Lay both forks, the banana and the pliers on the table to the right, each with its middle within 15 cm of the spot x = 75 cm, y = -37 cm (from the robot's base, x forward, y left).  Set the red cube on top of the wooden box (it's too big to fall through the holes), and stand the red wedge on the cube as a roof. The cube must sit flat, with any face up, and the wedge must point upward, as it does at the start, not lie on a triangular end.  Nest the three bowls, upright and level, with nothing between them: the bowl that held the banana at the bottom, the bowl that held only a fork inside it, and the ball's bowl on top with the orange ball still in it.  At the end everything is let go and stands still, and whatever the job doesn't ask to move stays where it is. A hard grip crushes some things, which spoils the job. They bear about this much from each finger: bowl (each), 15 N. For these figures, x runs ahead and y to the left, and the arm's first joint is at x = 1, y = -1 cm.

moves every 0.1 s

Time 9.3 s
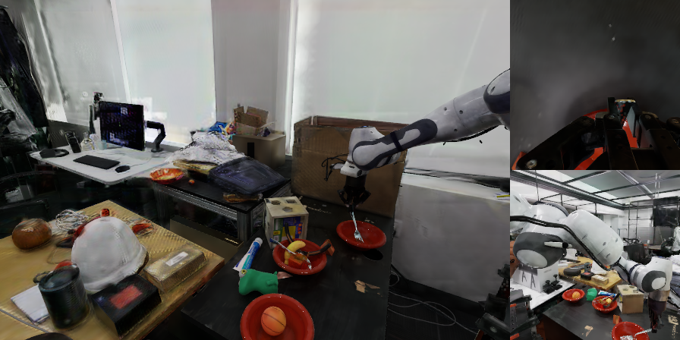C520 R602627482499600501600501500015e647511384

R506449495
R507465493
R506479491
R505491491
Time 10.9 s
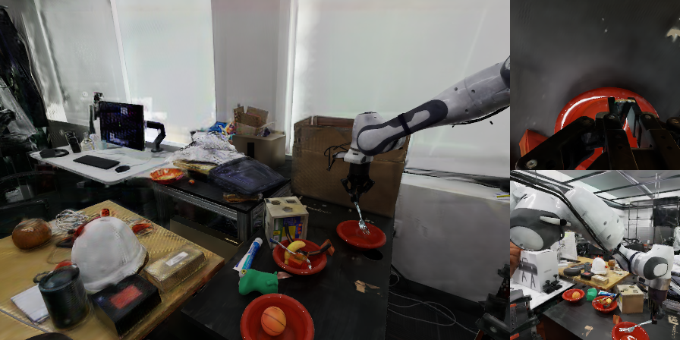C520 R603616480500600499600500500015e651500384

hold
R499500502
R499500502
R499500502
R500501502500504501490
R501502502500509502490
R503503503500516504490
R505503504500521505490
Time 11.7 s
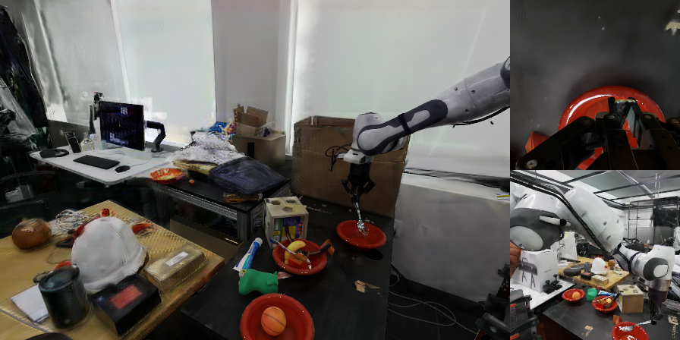C520 R604616480499600498600501491015e652500384

R506504506500524506490
R506505506500526507490
R506506505500527508490
R504507504501527508490
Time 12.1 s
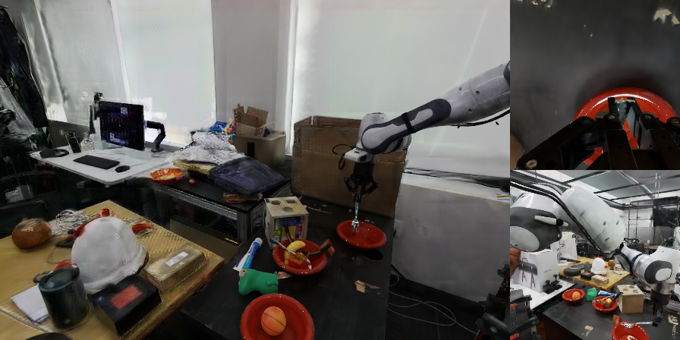C520 R606616481493600498594506465015e654500384

R504508503501527508490
R503508502500527508490
R503507501500527508490
R503506502500527508490
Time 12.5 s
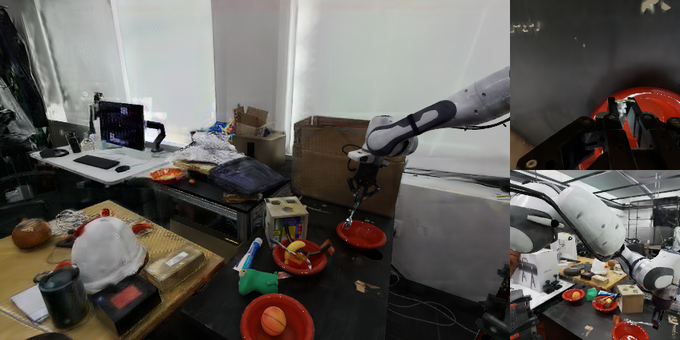C520 R608618482487599500580511441015e658500384

R503505502500527508490
R504505501500527507490
R504504501500526507490
R504503500500526507490
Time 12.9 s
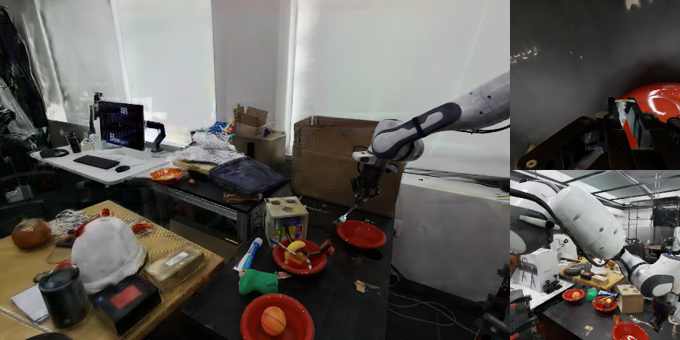C520 R609620483481598503560514422015e661500383

R503502500500526507490
R504501500500527507490
R504500500500527507490
R504500499500526507490
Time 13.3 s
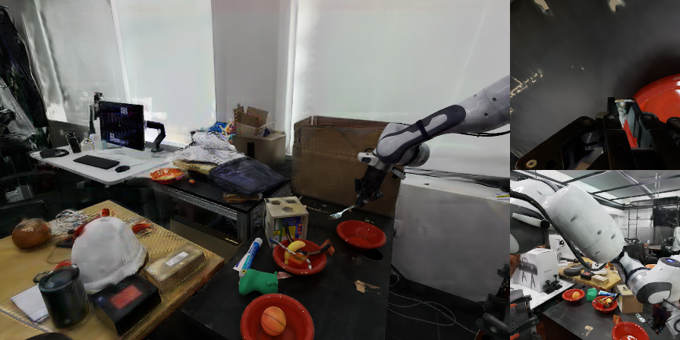C520 R611622484476597508536517408015e663500383

R504500499500526507490
R504500498500526506490
R504499498499526506490
R503499498499526506490
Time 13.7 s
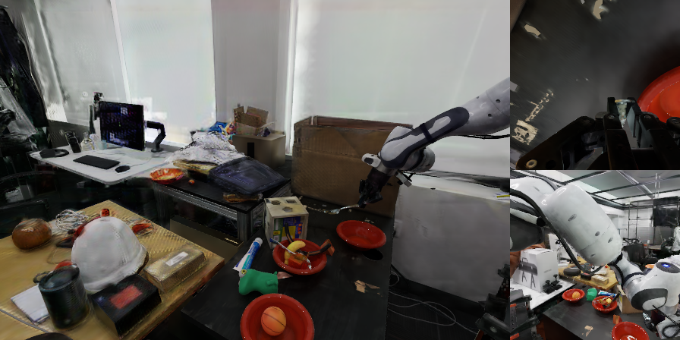C520 R613623484474595514509517402015e665499383

R503498499500526507490
R503498499500526507490
R502499498500526506490
R502499497499526506490
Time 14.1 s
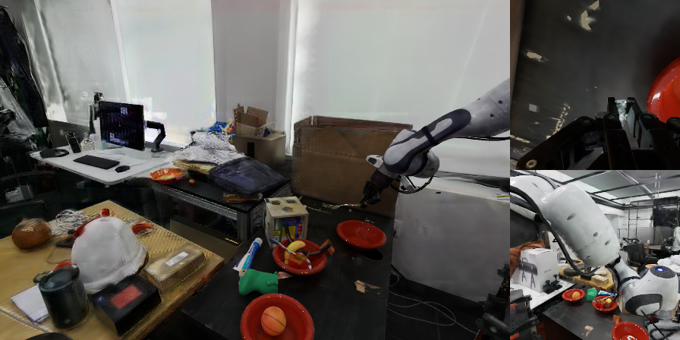C520 R615624485472594520481515403015e665497383

R501499498499526506490
R500499498499526506490
R499499498500526506490
R499499498500526506490
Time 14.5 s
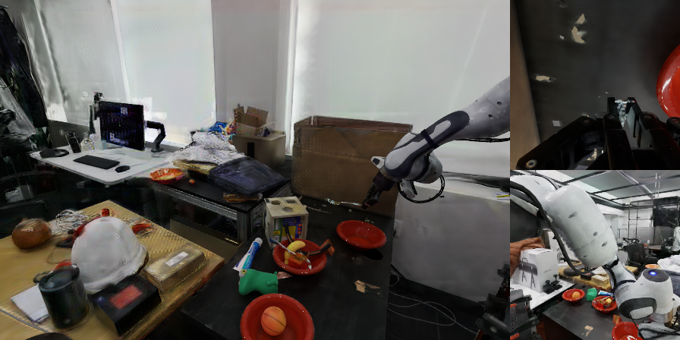C520 R616625485473592526454512412015e663496383

R498499498500526506490
R498499497499526506490
R499499497499525506490
R499500497499525505490
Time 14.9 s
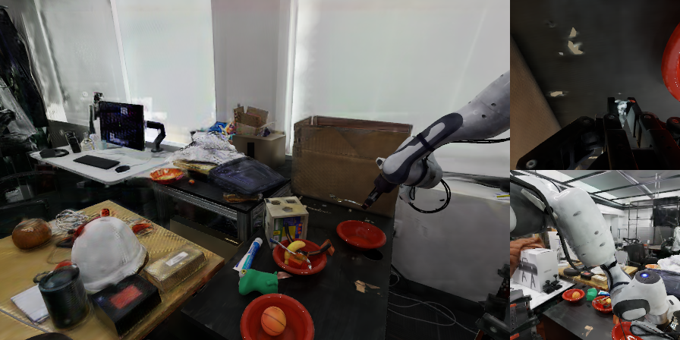C520 R618625486475591533431507428015e659495383

R507510499499525505490
R515521500499524505490
R513521500500518504490
R510529501500516505490
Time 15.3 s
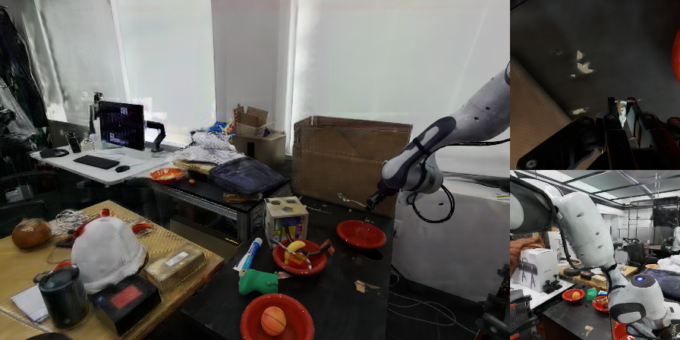C520 R623629486480591536416503446015e656495383

R505533501501516505490
R499530503501512504490
R494531505502507503490
R491529506502503502490
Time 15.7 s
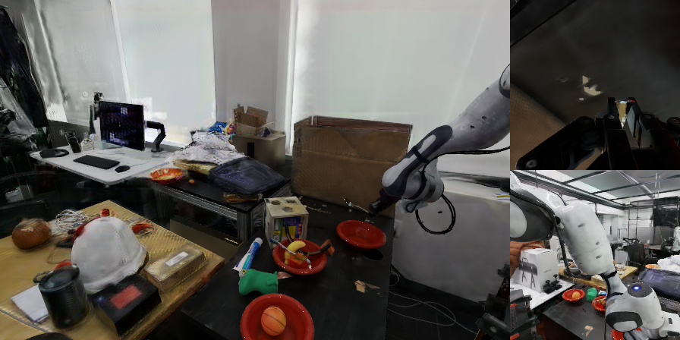C520 R626635485482591537410500455015e655500384

R491527507503502502490
R492525507503501501490
R492522507
R492520506
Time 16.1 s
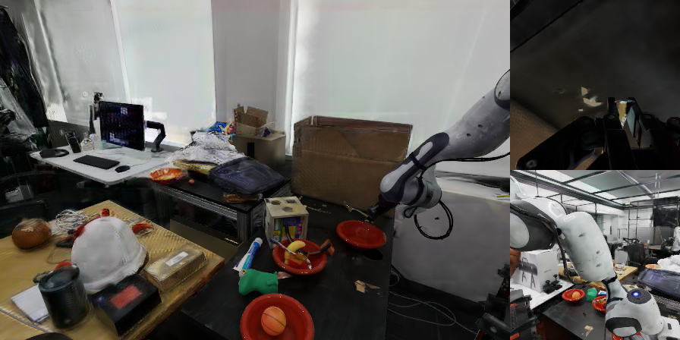C520 R626640485482591537410500456015e654505384

R492518506
R492518505
R493519505
R493518505
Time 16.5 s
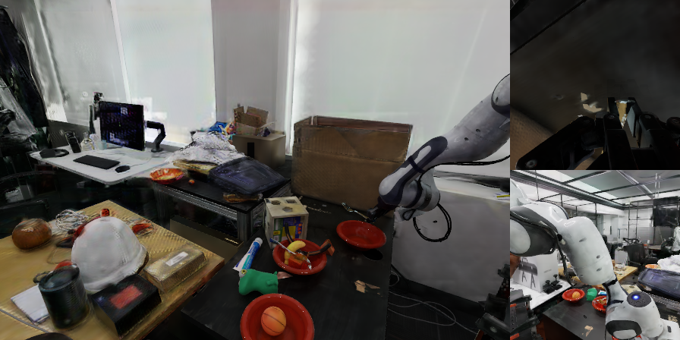C520 R626643485482591538410500457015e654507384

R493515504
R492512504
R492510504
R492509504
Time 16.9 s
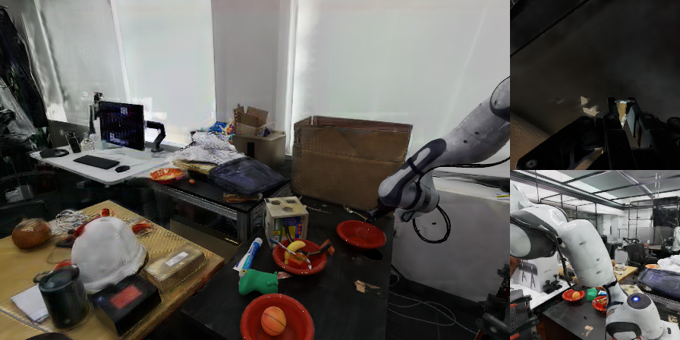C520 R626644486482591538410500457015e654509384

R493509503
R494508503
R495507502
R497503502
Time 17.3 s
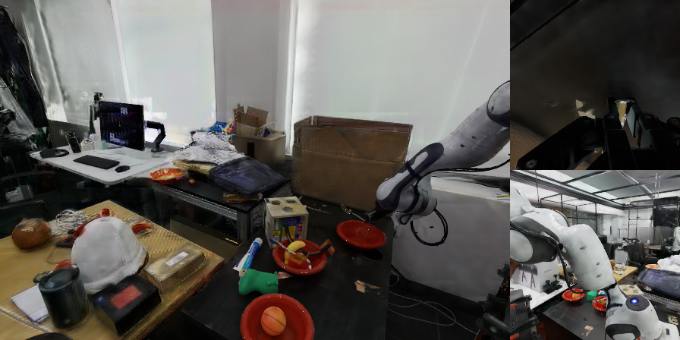C520 R624646486482590539410500457015e653512384

R499500502
R500498501
R500498500
R500498499
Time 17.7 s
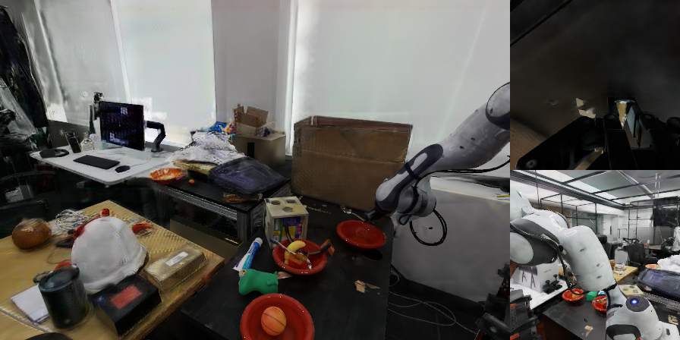C520 R624647487482590540410501457015e653513384

R500499498
R500499498
R501499498
R501500498
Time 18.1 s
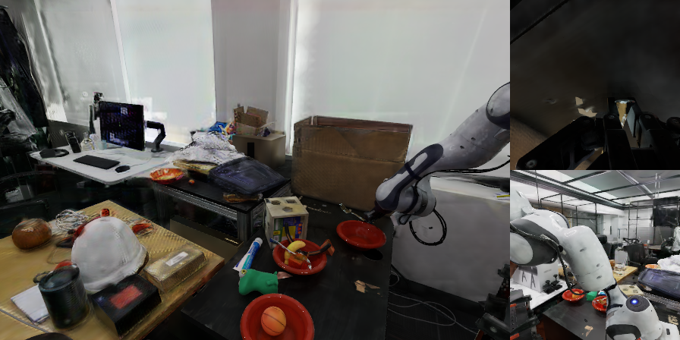C520 R624646487481590540410501457015e653513384

R501500497
R500500497
R499500497
R499500497
R499500497
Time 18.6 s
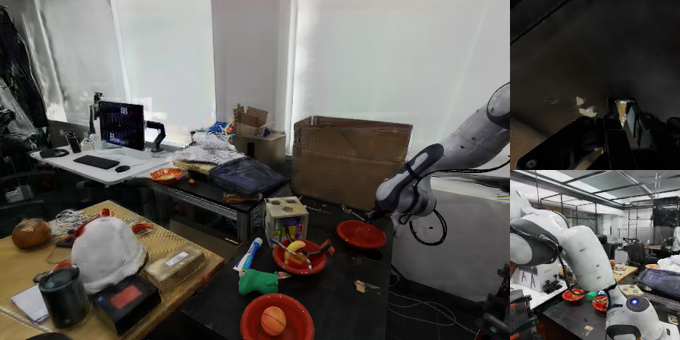C520 R624646487481590540410500457015e653513384

R500500497
R500500498
hold
hold
hold
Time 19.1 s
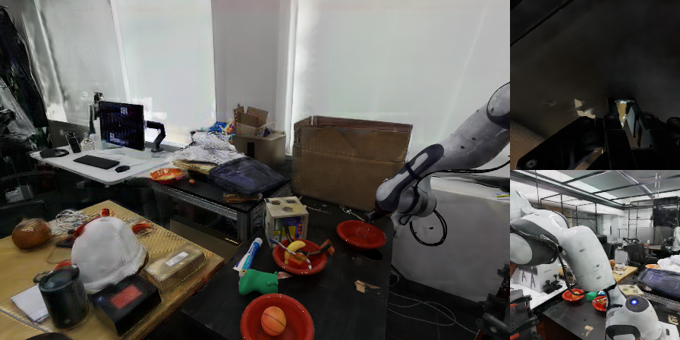C520 R624647486481590540410500456015e653513384

R501499500499500500515
R501499500499500500515
R501498500499500500515
R500498500500500500508
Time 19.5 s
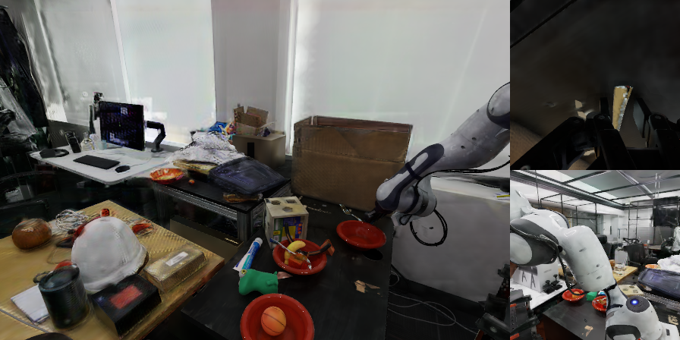C520 R624647486481590539410500456030e653513384

hold
hold
hold
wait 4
R502486498
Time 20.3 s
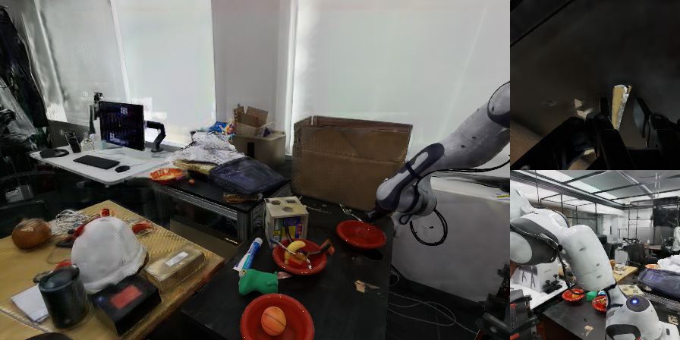C520 R624646486481590539410500456030e653511384

R503473495
R496456486
R488444478500502500500
R478450469499503500500
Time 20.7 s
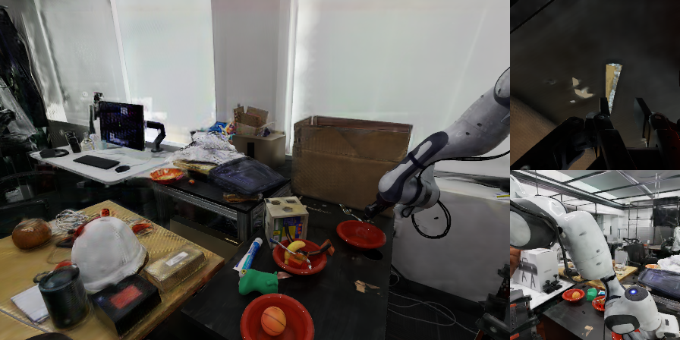C520 R623638485481590539411500455030e654503384

R471461463498503499500
R468472460498504499500
R479484470499504498500
R481487472499505498500
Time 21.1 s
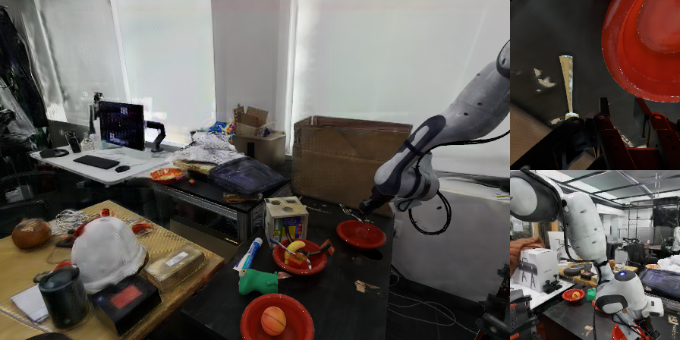C520 R611628474480591536411498455030e647488382

R481488474500505498500
R476486473500506498500
R481488481501505498500
R478486480501505499500
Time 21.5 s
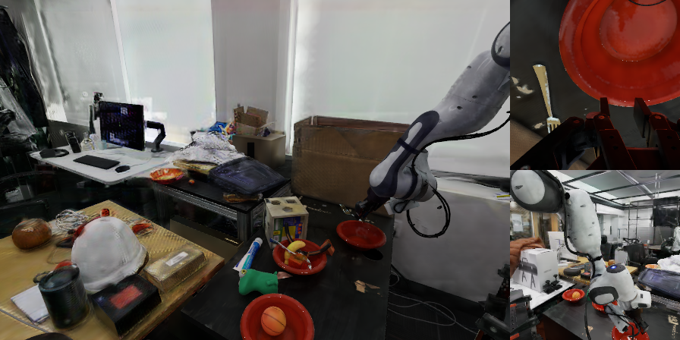C520 R604626465482592535410499457030e639483380

R476486479501505499500
R473486476501505499500
R480488482501504499500
R477487481501504499500
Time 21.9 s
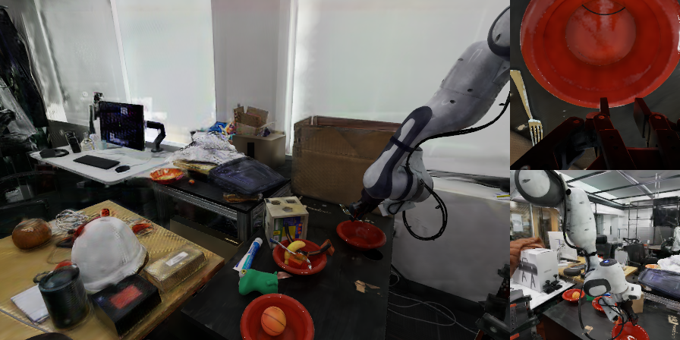C520 R597623459483593534409498458030e633479377

R476487480501505499500
R473486477501505499500
R478488484502505499500
R475488482502504499500
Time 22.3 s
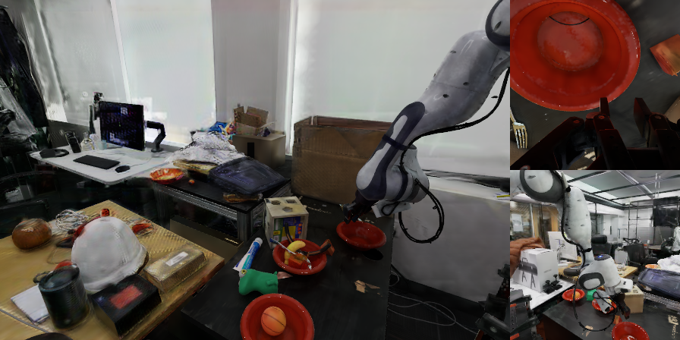C520 R589621451484593532409498460030e625475373

R474488481502505499500
R471488478501505499500
R477489485502504499500
R474488483502504499500
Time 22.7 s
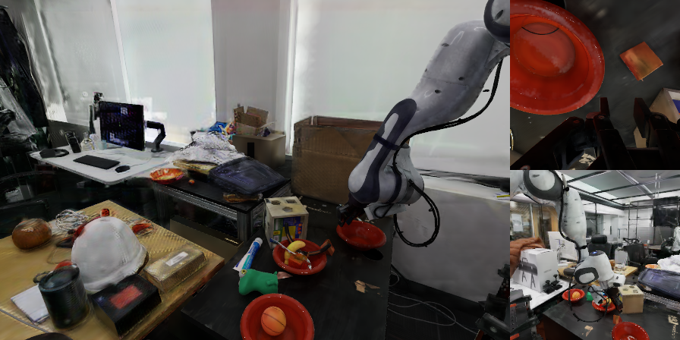C520 R580619443486594532408499461030e616471367

R473488482501504499500
R469488478501505499500
R475490484501504500500
R472490481500504500500
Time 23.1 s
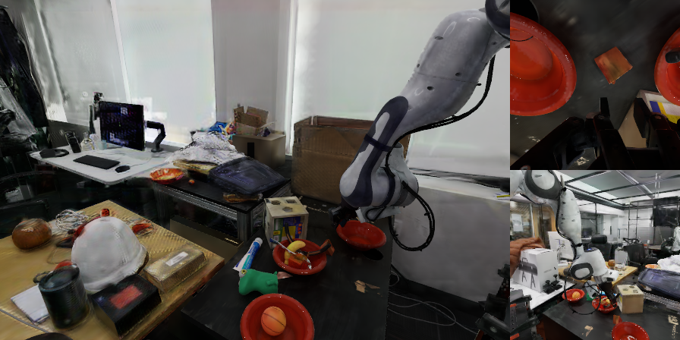C520 R572617435487594532407500463030e608469361

R471490480499504500500
R469490477499504500500
R474491483500504500500
R471491481500504500500
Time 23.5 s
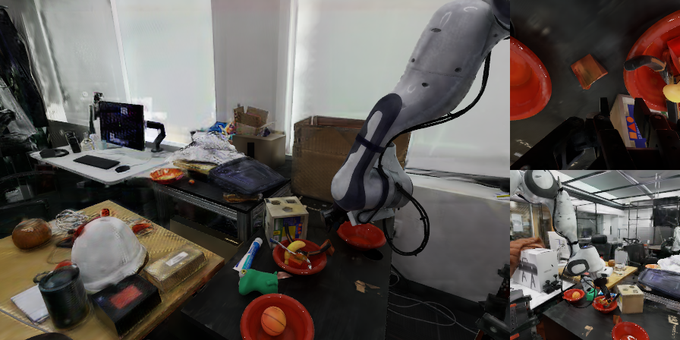C520 R564615428488594531407500464030e601467354

R470491479499504500500
R466490476499504500500
R472491482500503500500
R471490482500503500500
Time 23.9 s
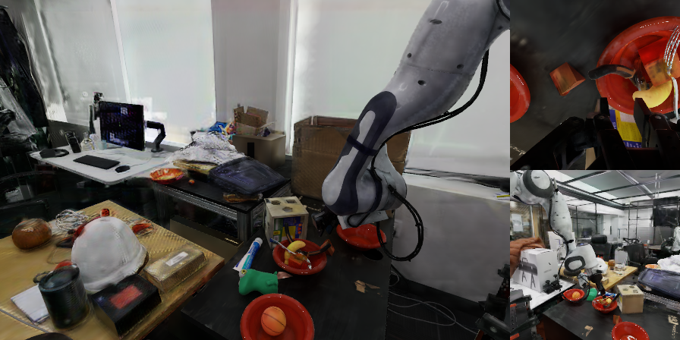C520 R556614421489595530406500465030e594466345

R473491484500504500500
R474492485500504500500
R474492486500503500500
R476493489
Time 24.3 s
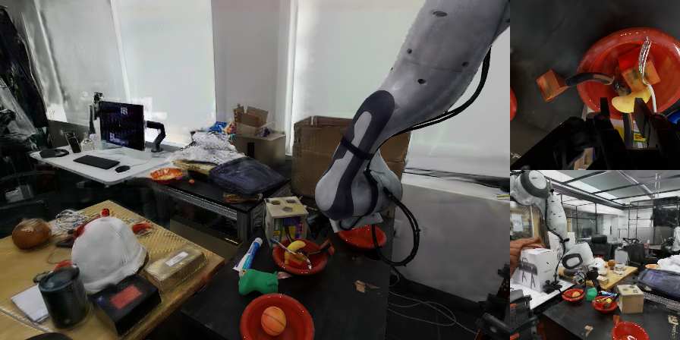C520 R550612414491595529406501467030e590465338

R479493493
R482494496501503501500
R484495498501503501500
R484495499
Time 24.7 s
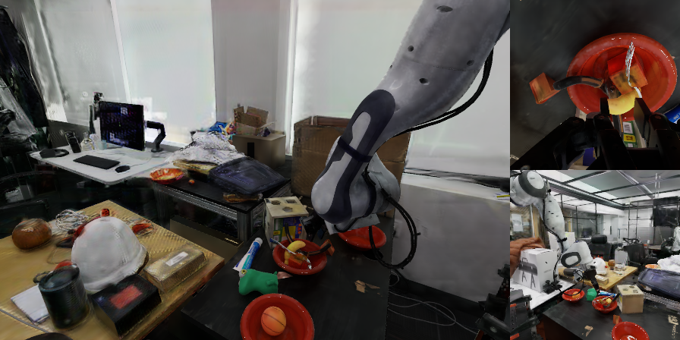C520 R547612411491595529405501468030e588465333

R484495499
R483496499
R483496499
R485497501
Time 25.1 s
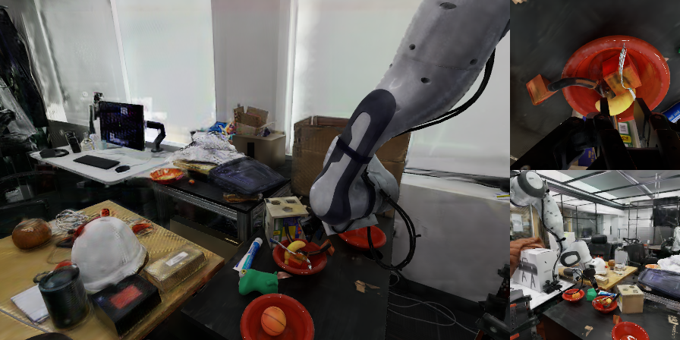C520 R545611410491595529405501468030e587465331

R487497503
R489497504
R490498505
R489498505
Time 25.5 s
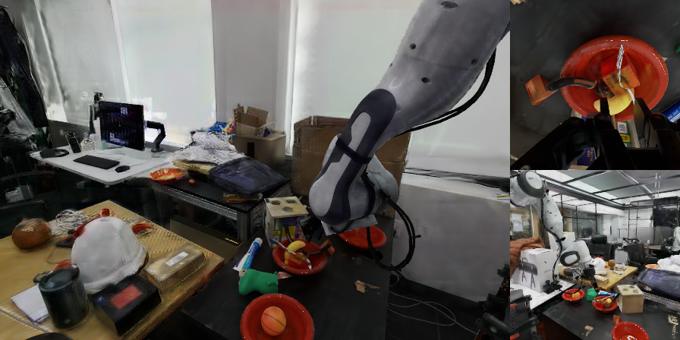C520 R545611409491595529405501468030e586465330

R489498504
R491500504
R494502503
R498503503
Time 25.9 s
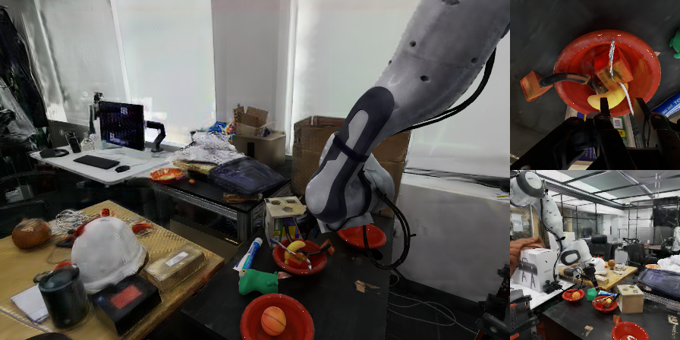C520 R542609410490595530405500469030e586465329

R500504503
R501504502
R501502501
hold
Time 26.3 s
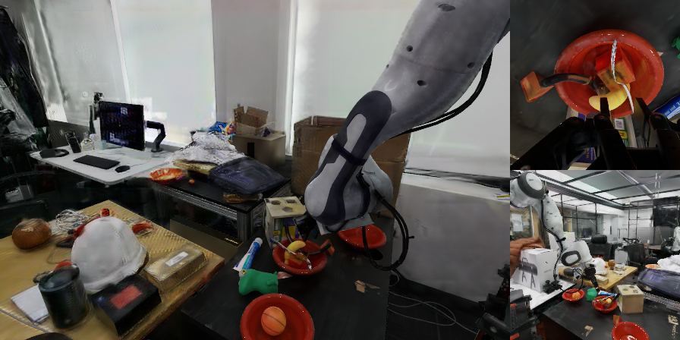C520 R542611410491595530405501469030e585467330

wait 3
R499513502
R497528503
R497530503
R497537504
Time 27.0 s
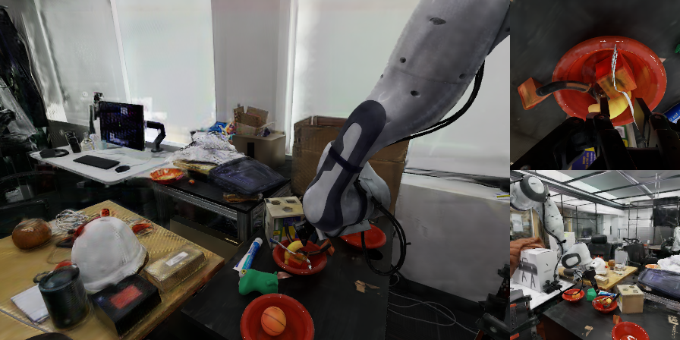C520 R542616410492595529405501469030e584470331

R498537505
R497535505
R497527505501499502500
R496522505
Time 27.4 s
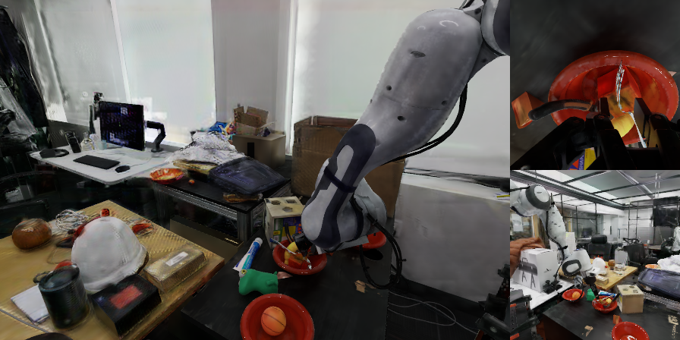C520 R543625410492595529405501470030e582477335

R496518504
R497515503
R497514502
R497511502
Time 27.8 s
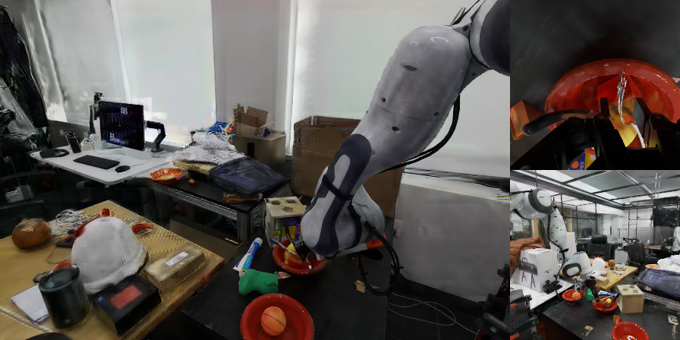C520 R543630410492595529404501471030e582481337

R498510502
R498509502
R498510502
R499510502
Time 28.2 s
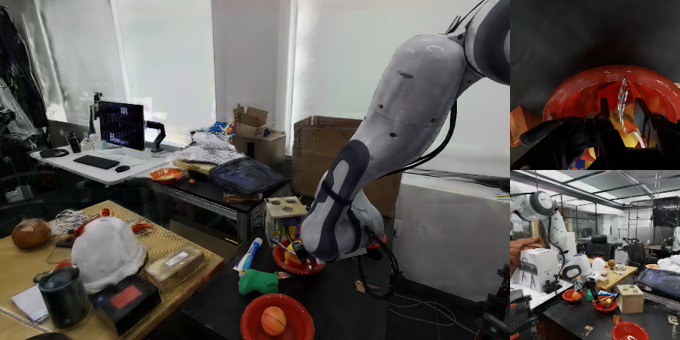C520 R543632410492595529404501471030e581483338

R498507502
R498504502
R497502502
R497501502
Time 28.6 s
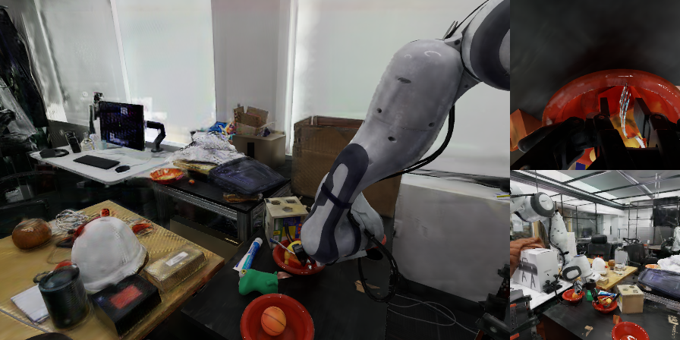C520 R543634410492595529404501471030e581484338

R498500502
R498501502
R499501502
hold
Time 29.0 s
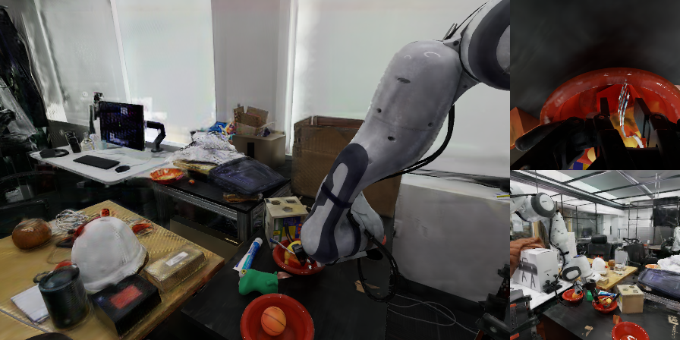C520 R543634411491595529405500469030e582485339

hold
hold
hold
hold
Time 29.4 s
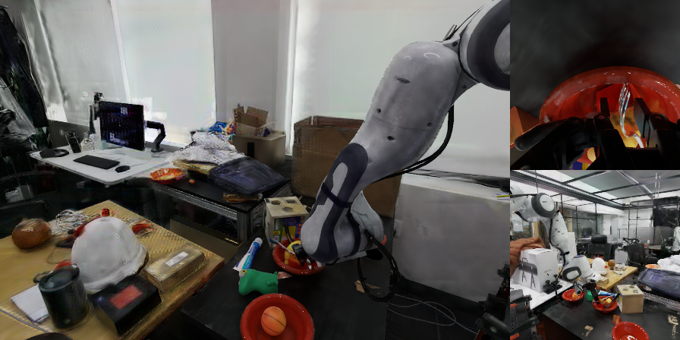C520 R542634411490595530405500469030e582485340

hold
hold
hold
R500500499500500499469
R500500499500500499469
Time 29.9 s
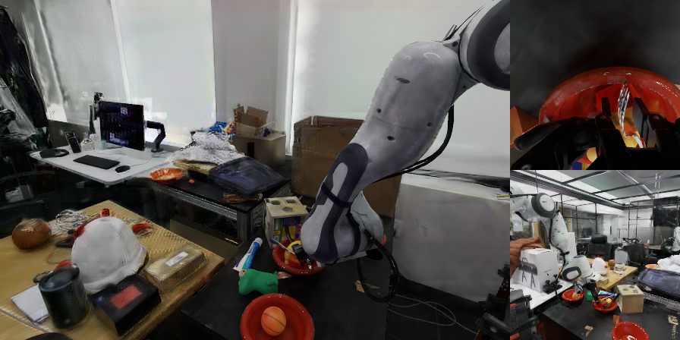C520 R542634411490595529405500469023e582485340

R500500499500500499472
R501500500500500499481
R501500500500500499491
hold
